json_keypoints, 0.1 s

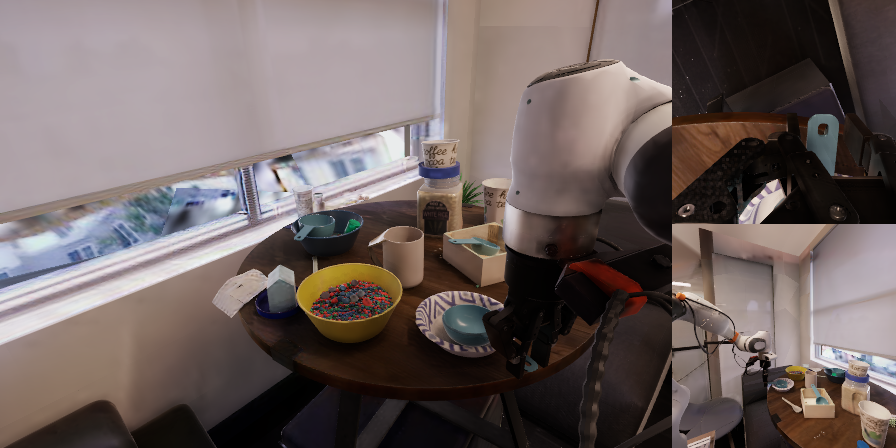R 402 214 42, 0 0 -100, 37 93 0, 37. Camera 292 620 400, 69 -62 -38, -69 -72 -8
{"arm": {"points": [401.7, 214.4, 162.4, 391.0, 187.4, 42.5, 412.3, 240.7, 42.3]}}

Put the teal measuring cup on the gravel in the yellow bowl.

{"arm": {"points": [401.5, 214.4, 162.3, 397.8, 204.8, 42.4, 405.3, 223.4, 42.3]}}
